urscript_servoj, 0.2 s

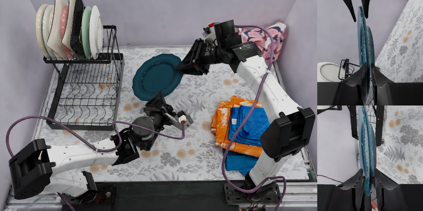R joints 19 99 100 -44 -37 48, 364 -42 305, 35 76 -55, -1 -59 -81, 19. L joints -65 73 38 35 -38 60, 272 25 272, 89 -45 0, -22 -44 -87, 5. Camera -185 18 964, 52 2 -86, 0 -100 -2
servoj([0.3388, 1.7264, 1.7405, -0.7647, -0.6429, 0.8404]) # right
rq_move(203) # right
servoj([-1.1401, 1.2798, 0.6653, 0.6082, -0.6587, 1.0478]) # left
rq_move(241) # left

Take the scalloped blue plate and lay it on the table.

servoj([0.3393, 1.7333, 1.7213, -0.7495, -0.6390, 0.8410]) # right
rq_move(255) # right
servoj([-1.1397, 1.2812, 0.6647, 0.6119, -0.6580, 1.0465]) # left
rq_move(255) # left
